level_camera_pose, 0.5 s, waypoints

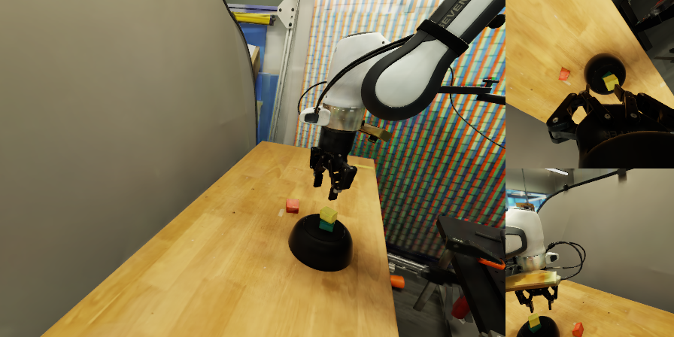R 194 308 497, -2 100 0, 35 0 -93, 55. Camera 463, 1 45 89, 100 -3 0
R548577374498600500535500407055

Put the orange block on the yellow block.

R543581385500600500470500405061
